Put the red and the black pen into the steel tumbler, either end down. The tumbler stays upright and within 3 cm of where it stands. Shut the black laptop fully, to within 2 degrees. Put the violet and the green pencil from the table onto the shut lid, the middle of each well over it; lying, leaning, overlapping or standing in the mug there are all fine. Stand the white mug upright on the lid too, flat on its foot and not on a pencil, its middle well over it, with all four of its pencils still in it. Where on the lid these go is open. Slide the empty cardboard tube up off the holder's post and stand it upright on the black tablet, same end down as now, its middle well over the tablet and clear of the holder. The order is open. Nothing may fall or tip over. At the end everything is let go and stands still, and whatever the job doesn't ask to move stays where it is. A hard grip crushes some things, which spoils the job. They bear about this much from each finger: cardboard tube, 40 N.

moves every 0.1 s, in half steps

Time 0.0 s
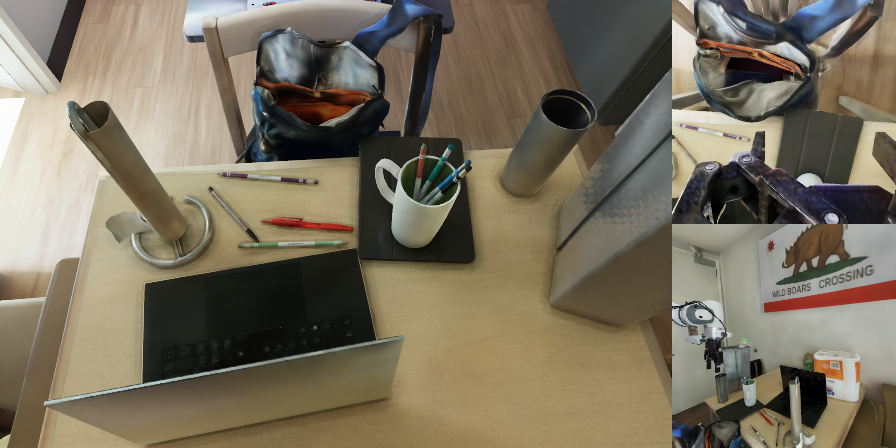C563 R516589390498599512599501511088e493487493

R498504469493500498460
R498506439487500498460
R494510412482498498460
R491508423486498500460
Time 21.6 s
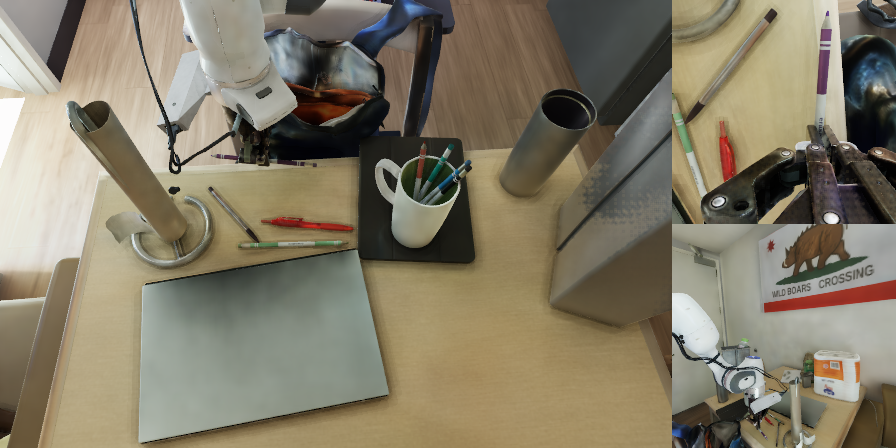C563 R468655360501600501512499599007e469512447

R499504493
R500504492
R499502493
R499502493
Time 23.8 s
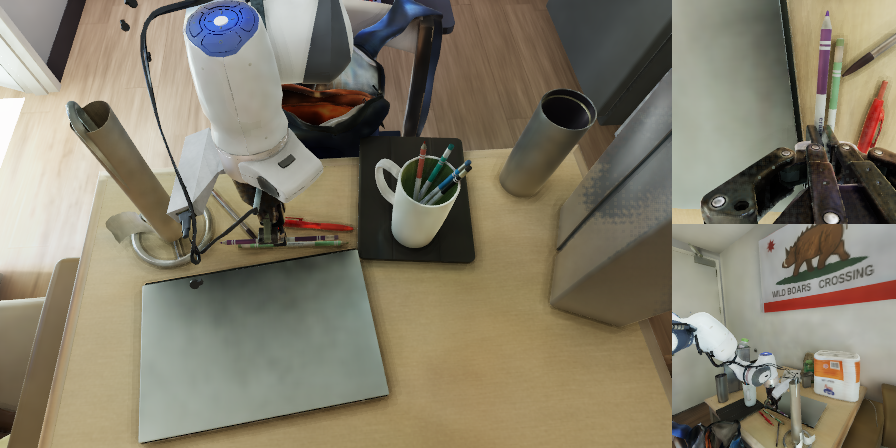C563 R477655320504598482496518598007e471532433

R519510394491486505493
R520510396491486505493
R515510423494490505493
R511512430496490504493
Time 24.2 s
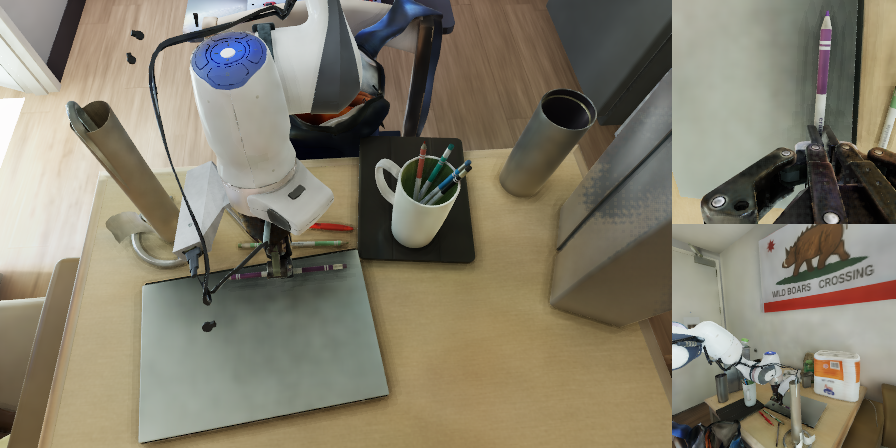C563 R480655309505597478491522597007e473540429

R509512437496490504493
R508510438496492504493
R509510442496492504493
R509510451496494504493
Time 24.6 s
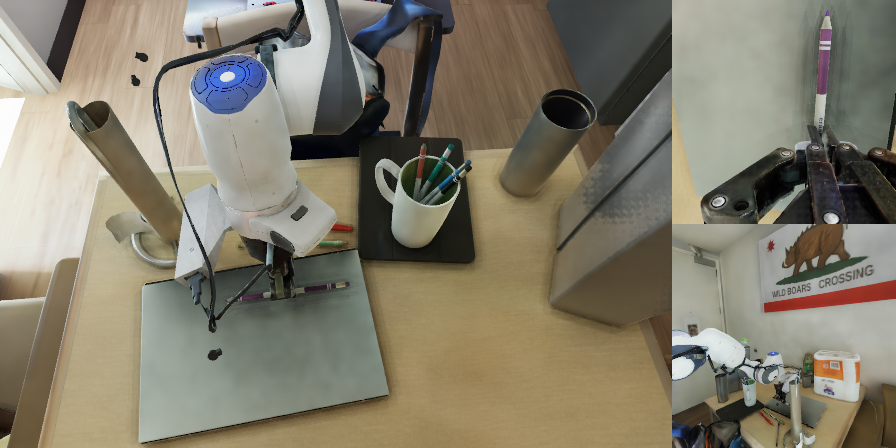C563 R482657300506597476488525596007e474549426

R508510459497494506493
R507512472498496504493
R505516482
R503518489
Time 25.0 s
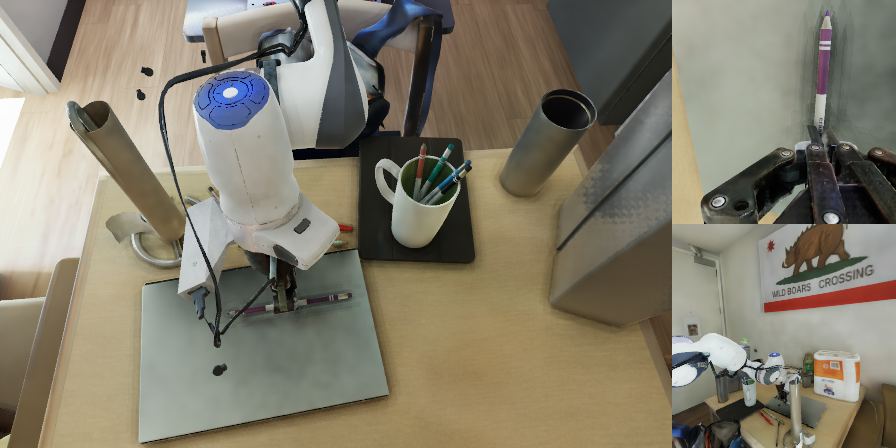C563 R482659297507596474487527595007e475554425

R502520493
R503520494
R503512494
R503506494
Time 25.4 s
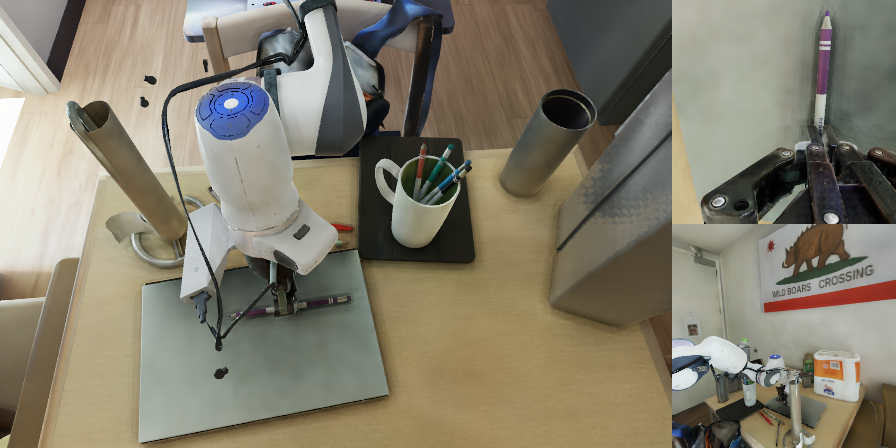C563 R482661297507596474487526596007e475556424

R503502494
R504500496500498506493
R504500496501498504514
R504500499501500504511
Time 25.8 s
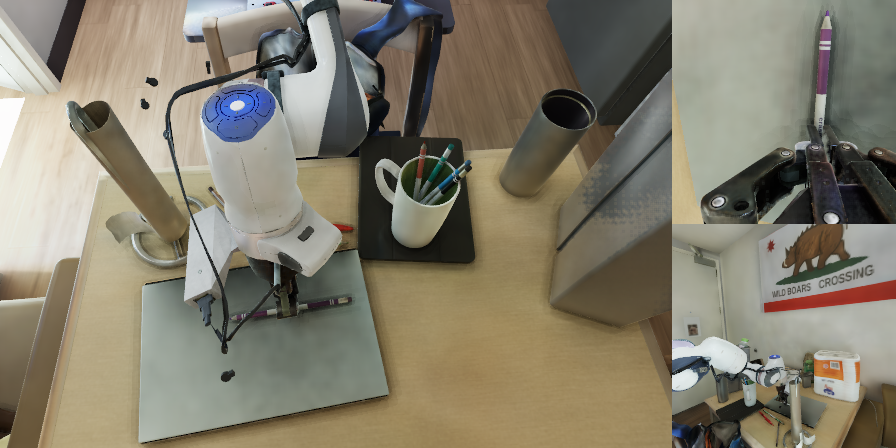C563 R482661296506596474484526595012e476557424

R501500499501502501510
hold
R497502503
hold
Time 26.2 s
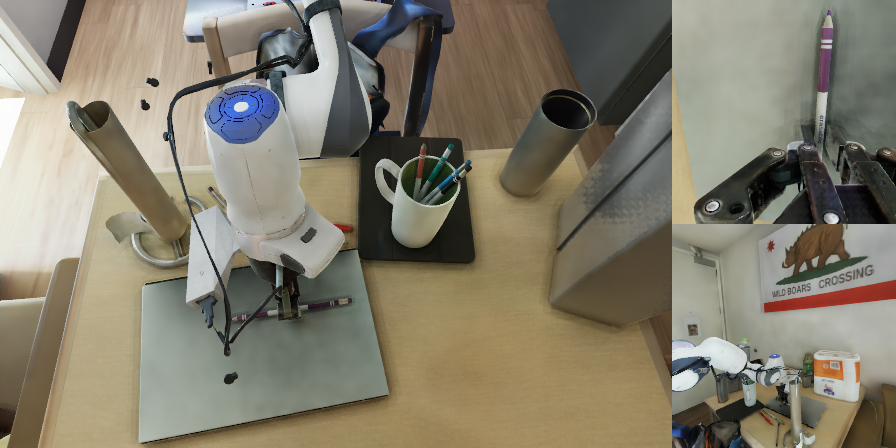C563 R483661296505597475485526595018e477558424

hold
hold
hold
hold
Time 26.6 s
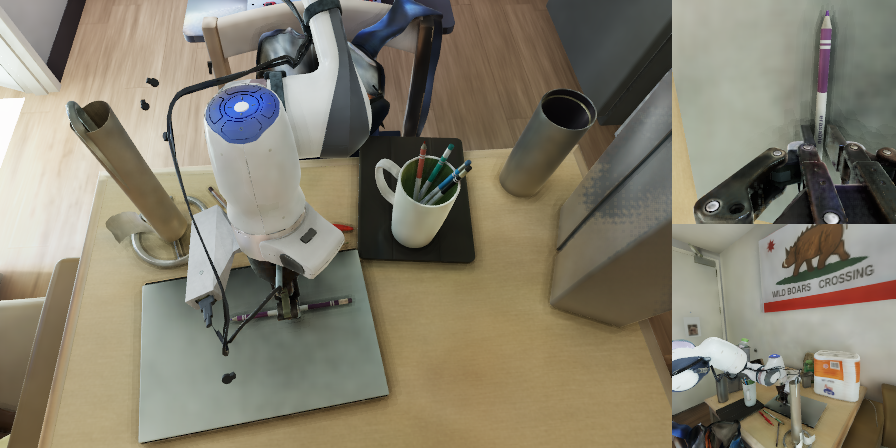C563 R483661296505597475485526595018e476558424

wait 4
R499486501
R499470501
R498468532508504500512
R497464564518508502512
R498466568518508502508
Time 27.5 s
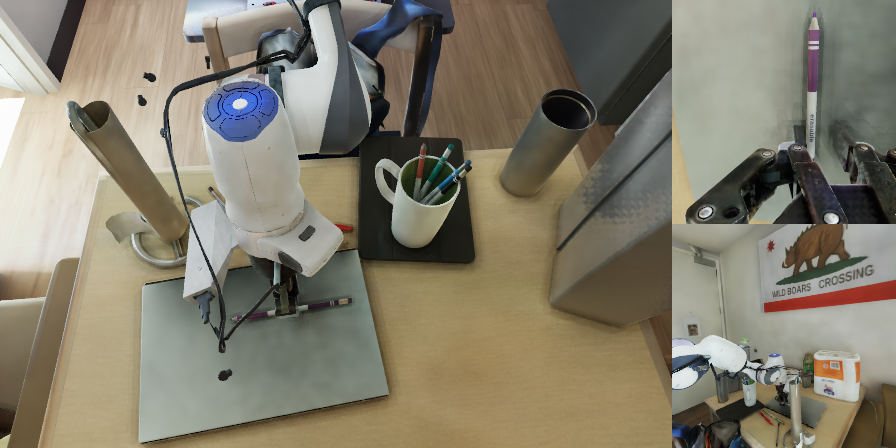C563 R482661297504597477487523596030e476556424

R497474585521510502500
R497484596523510504500
R494492605523510504500
R493490586517508503500
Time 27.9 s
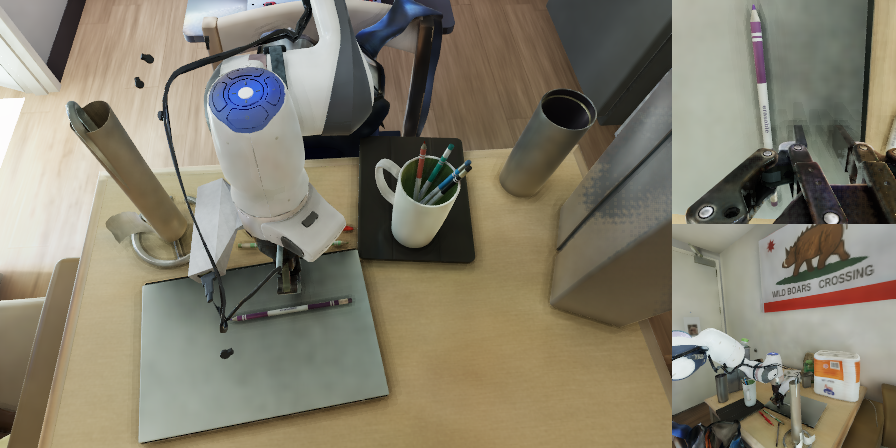C563 R483661309503599488492513599029e475548426

R491488578514508503500
R491486572514506503500
R491484566514506503500
R492484559511506503500
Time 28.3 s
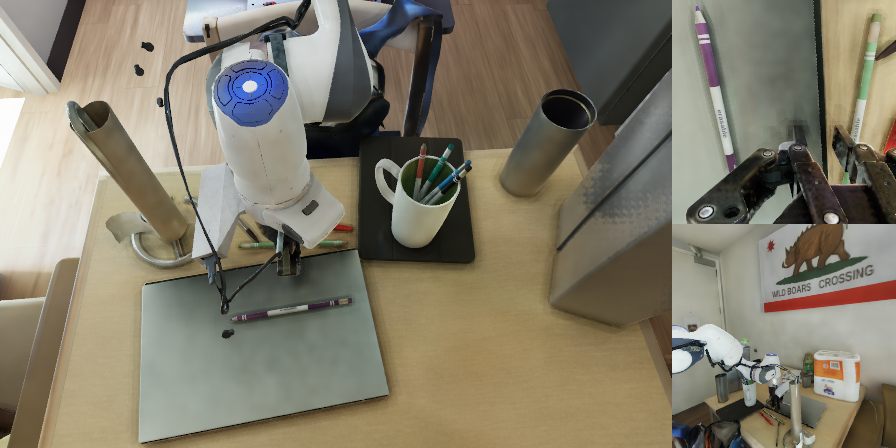C563 R482662317502600494495506600029e474543427

R493482551510506502500
R494482544507504502500
R494482541507504502500
R495482538507504502500
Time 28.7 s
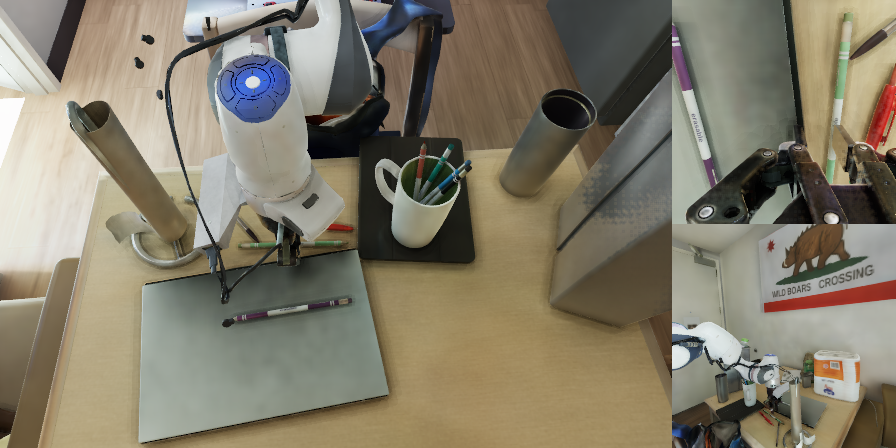C563 R482662321501600497497503600029e474541428

R495482535507504502500
R495482532506504500500
R495480527
R495480521
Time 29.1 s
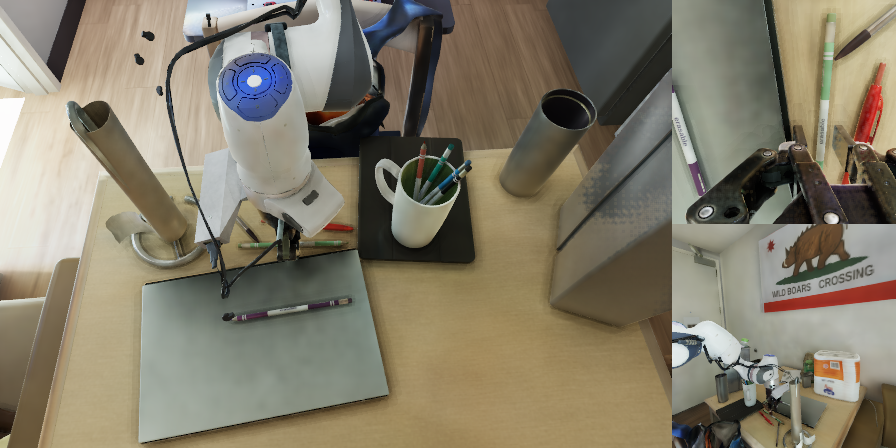C563 R482663324501600499498501600029e474539429

R497480517
R498480516
R498480513
R498480513
